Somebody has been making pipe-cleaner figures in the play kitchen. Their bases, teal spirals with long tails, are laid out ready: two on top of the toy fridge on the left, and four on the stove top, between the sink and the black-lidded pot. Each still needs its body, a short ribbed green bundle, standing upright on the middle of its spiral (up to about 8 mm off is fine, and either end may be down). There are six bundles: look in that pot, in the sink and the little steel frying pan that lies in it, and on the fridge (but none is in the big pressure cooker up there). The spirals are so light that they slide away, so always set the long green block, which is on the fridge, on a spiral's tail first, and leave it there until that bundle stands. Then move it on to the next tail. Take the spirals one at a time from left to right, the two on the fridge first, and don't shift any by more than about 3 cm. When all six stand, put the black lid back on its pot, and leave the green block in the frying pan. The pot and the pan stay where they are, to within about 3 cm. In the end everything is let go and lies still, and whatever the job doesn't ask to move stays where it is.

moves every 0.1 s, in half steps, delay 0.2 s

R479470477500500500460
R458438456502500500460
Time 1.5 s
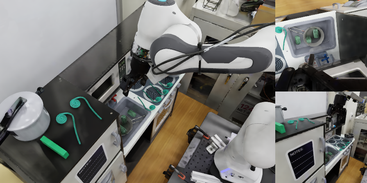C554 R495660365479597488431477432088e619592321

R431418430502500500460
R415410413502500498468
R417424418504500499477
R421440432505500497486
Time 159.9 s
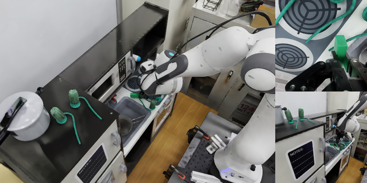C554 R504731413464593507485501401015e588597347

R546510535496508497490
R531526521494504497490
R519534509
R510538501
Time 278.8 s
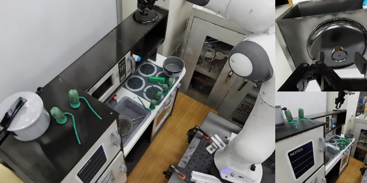C554 R510643467481597516432499427056e588601358

R500506498
R503506494
R505502493
R505500493
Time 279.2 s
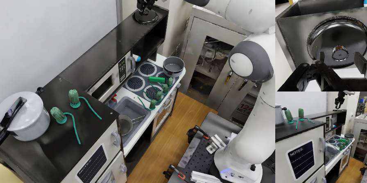C554 R509644468480597517432499427056e589600358

R503498494
hold
hold
hold
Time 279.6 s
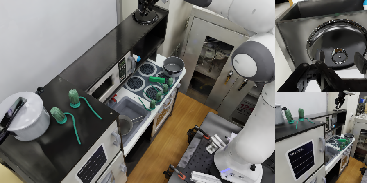C554 R510644467480596518432499427056e590600356

R497502504
R497500504
R497500504
R497500504
R497500504
R499500504
R499500504
R499500504
R499500504
R499500504
R499500504
R499500504
R499498504
R499498504
R499498504
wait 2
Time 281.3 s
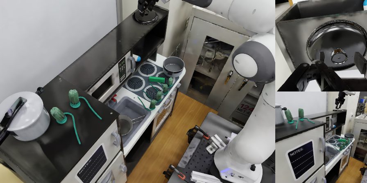C554 R510644467480596518432499427056e590600356

hold
hold
hold
hold
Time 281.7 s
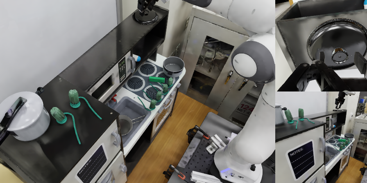C554 R510644467480596518432499427056e590600356

hold
R500500498500498500460
R500500498500498500460
R500500498500500500460
R500500498500500500460
R500500498500500500465
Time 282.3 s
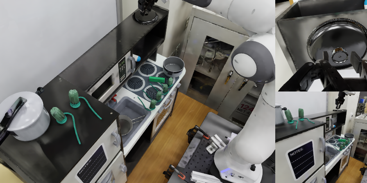C554 R510644467480596518432500426035e589600357

R500500498500500500470
R502500498500500500470
R502500498500500500470
R502500498
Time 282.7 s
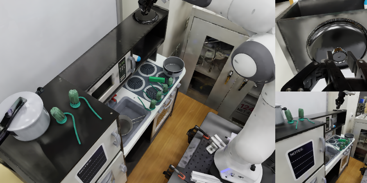C554 R509644467480596518433500426030e590600356

R500500498
R500500498
R500500498
R500484498
R502468498
R529464484
R555464469
R577468458
R592476446
R599484439
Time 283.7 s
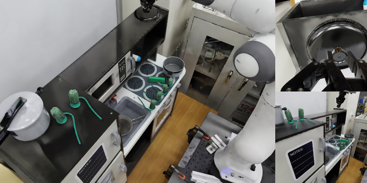C554 R513639466480596519432500426030e592598354

R602490434
R577498444
R578510446
R582522451
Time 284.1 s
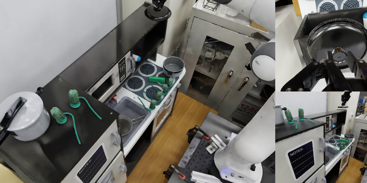C554 R526635460480596519432500427030e600594347

R590530452
R588548464
R579564473
R572578480
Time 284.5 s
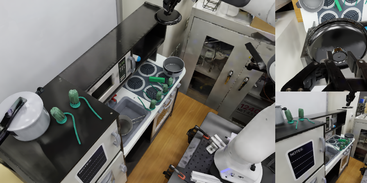C554 R537638455481597517432500426030e607592339

R558590488
R545596496
R538598501
R526570500
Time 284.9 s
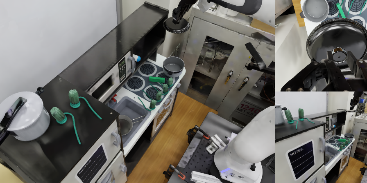C554 R546650454481597517432499426030e612592335

R522568505
R517570510
R516580514
R512564512
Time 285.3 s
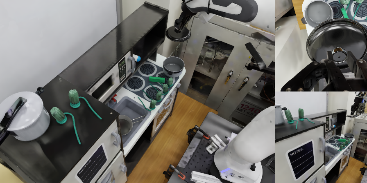C554 R549661455481597517433500426030e613592335

R510570516
R507576521
R507588525
R505568521
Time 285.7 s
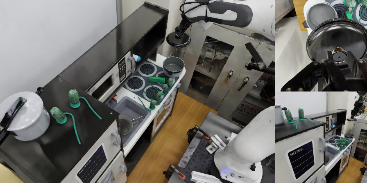C554 R551672456482597518433501426030e612592336

R505572521
R505574523
R505586525
R505566521
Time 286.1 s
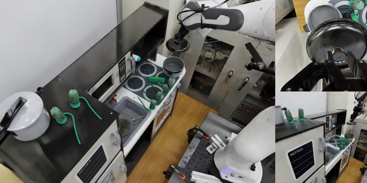C554 R552683459482597517433501426030e609592340

R505572521
R505576521
R505586523
R505568519
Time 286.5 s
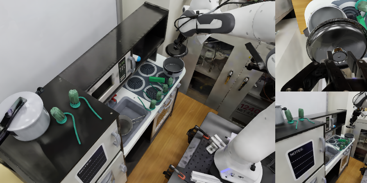C554 R553694461481597517433500426030e606593344

R506572517
R504568515
R505568511
R505564511
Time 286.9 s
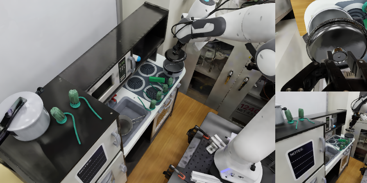C554 R553705463481597517433500426030e602595349

R505548509
R503538508
R501530506
R501526506
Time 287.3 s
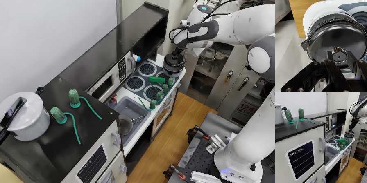C554 R554714463481597517433500426030e599596353

R499520504
R499520504
R499518504
R499520504
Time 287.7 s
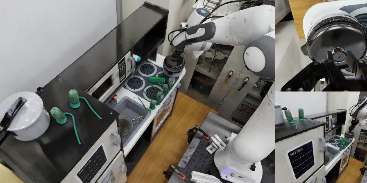C554 R554718464481597517433500426030e598597355

R499522504
R501518504
R501512504
R501506504
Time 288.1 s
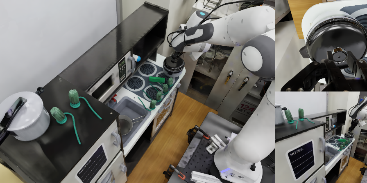C554 R554720464481597517433500425030e597598356

R501502504
R501500504
hold
hold
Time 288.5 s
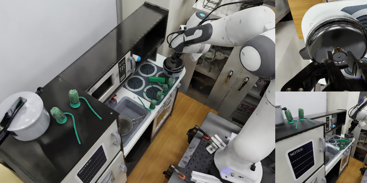C554 R554721464480596517433500426030e597598356

hold
hold
hold
hold
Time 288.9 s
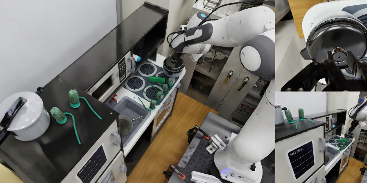C554 R554721464480596518432500426030e597598357

R500498500500500500520
R500498500500500500520
R500498500500500500520
R500498500500500500514
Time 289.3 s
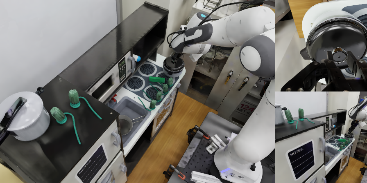C554 R554721464480596518432500426037e597598356

R500498500500500500505
hold
hold
hold
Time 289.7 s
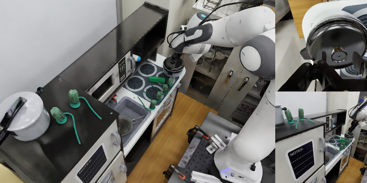C554 R554721464480596518432500426051e597598356

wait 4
R502478498
R505456495
R480436467502484502494
R460426438502470502494
R441452421499462504495
R429484415499460504500
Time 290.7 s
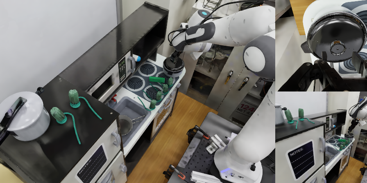C554 R552714463477595519437501423044e599596353

R429514419498462502500
R429538429498464502500
R431548442499466504500
R438548455501470504500
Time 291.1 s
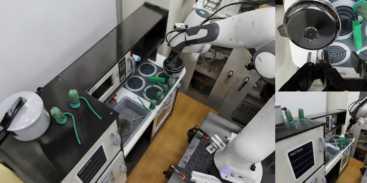C554 R540712452472595515453500412044e600595348

R453544473502476502500
R466546483502480500500
R473544490502482500500
R477544493502484500500
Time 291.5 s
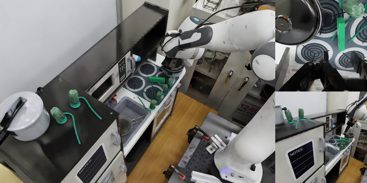C554 R532717446468594511466499406044e598595349

R478540495502486500500
R480536497502488500500
R482532499502490500500
R484528502500492500500
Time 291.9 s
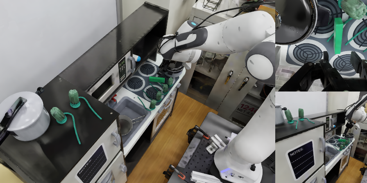C554 R530722444467594509474500404044e596596351

R484526502500492502500
R483526504500492502500
R485522506502494500500
R487518508
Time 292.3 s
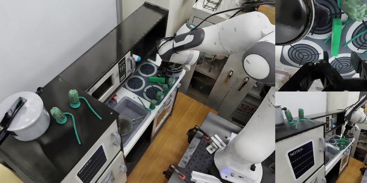C554 R529725442465594507478500402044e594597352

R488514510
R490510511
R492508511
R493508509
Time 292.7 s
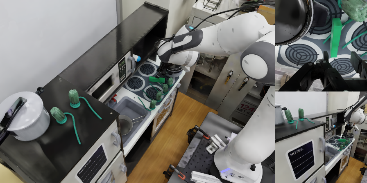C554 R528726442466594508479500402044e593597353

R493508507
R495504503
hold
hold
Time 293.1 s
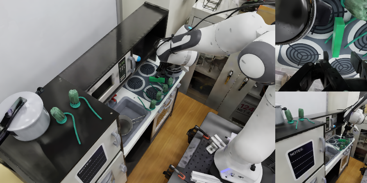C554 R527727444466594508479500402044e592598354

hold
hold
hold
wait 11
R503502496
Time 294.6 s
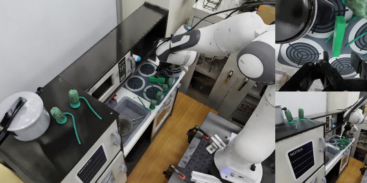C554 R527727444465594508480501402044e592598354

R503502496
R503502496
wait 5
R502512498500498500500
R505524495498496500500
R505536495
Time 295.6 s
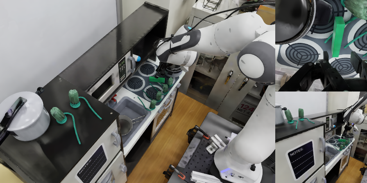C554 R527727443465594508479500402044e592598354

R504540499
R501542504
R497534508
R495532509
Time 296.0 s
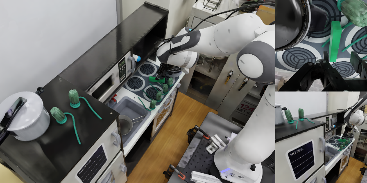C554 R528730442465594506480499402044e592598355

R493530509
R493530509
R493532509
R492530511
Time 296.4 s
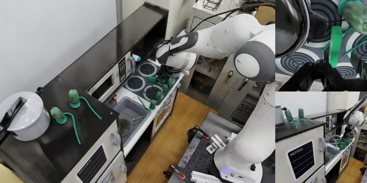C554 R529733441465594506480499402044e590599356

R494526511
R494520511
R494514513
R492512513
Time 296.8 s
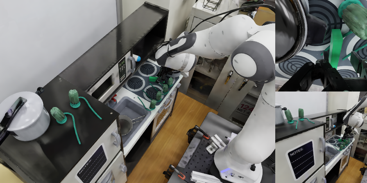C554 R529735441466594506480499402044e589600357

R492512513
R492512513
R494510513
R494508513
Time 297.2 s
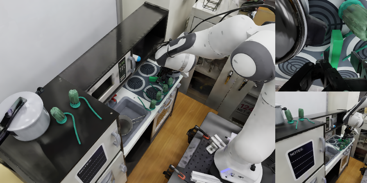C554 R528736441466594506480500402044e589600358

R497504510
R497502506
hold
hold
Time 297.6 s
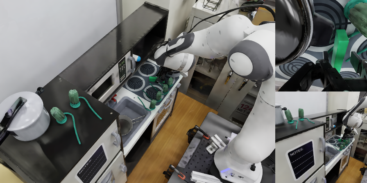C554 R528737443466594506481500402044e588601359

R501496496
R501498496
R501498496
R501498496
R501498496
R501498496
R501498496
R501498496
R501498496
R501498496
R501498496
R501498496
R503498496
R503498496500500502460
R503498496500500502460
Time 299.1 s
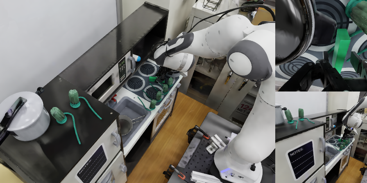C554 R528737443466594506481500402044e588601359

R503498496500500500460
R503498496500498500468
R502498498500498500477
R502498498500498500485
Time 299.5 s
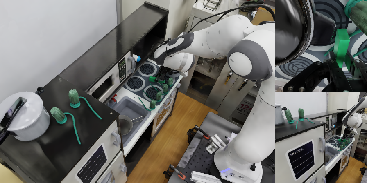C554 R528737443465593506481500402015e588601359

R502500498500500500486
R500500500500500500486
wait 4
R500482502
R500464502
R494426487500502500490
R490394472498506498490
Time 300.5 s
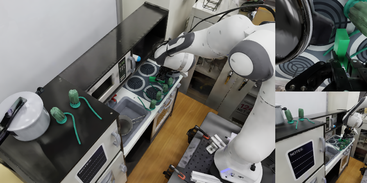C554 R527736443465593507482500402015e589600357

R481398449498508498490
R474416426498510500490
R468440411498510500490
R480468428496510497490
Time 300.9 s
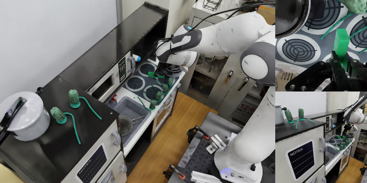C554 R524721439464593508481501402015e595596351

R480478430498510498490
R475480432499510496490
R468476425500512498490
R474480442502510498490
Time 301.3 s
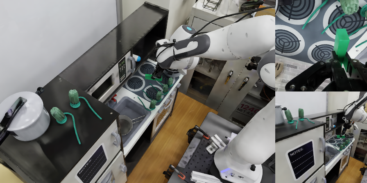C554 R520716428465593507478499402015e600594342

R470480439502512498490
R469480437502512498490
R462480428504514499490
R469484445504512501490
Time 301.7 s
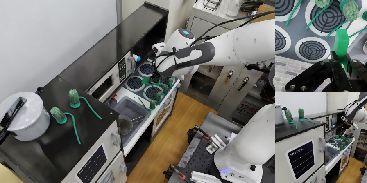C554 R515713418466594507476498403015e603592337

R464490442504512501490
R460496440502514500490
R451500430502514500490
R461502448502512500490
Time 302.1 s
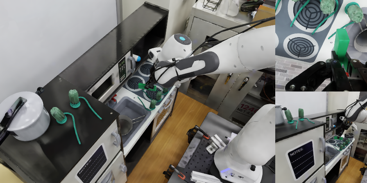C554 R510711408466594509472499404015e605592333

R457510447504512503490
R453520449504514503490
R444528442502516502490
R454524455502512500490
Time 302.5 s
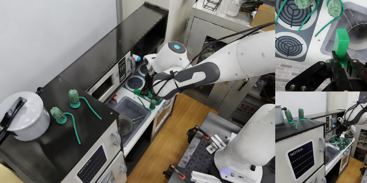C554 R504712399467594511468500405015e604592331

R447538460502512500490
R442550466502514502490
R433562460500516502490
R429576460500518502490
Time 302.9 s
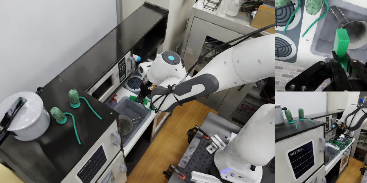C554 R498715391468594513464501407015e601592331

R425582461498518502490
R431572472497516504490
R427572473495514505490
R425572475497516506490
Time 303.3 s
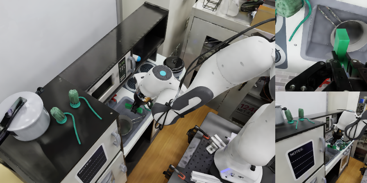C554 R492725384470594516458502409015e593594336

R426572477497516504490
R434572481497514504490
R443566488497512504490
R452560493499512504490
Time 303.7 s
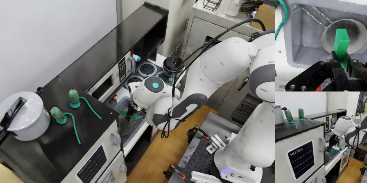C554 R486734380470594517453501412015e584597341

R460552498500510502490
R464544499500508502490
R466536499500506502490
R467532501501506504490
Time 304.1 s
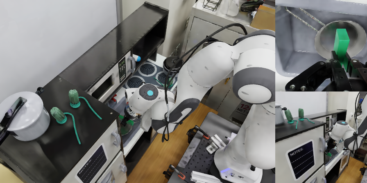C554 R482741378471594518449501414015e577601343

R470530500501506504490
R472532500502506502490
R474530498
R476526501
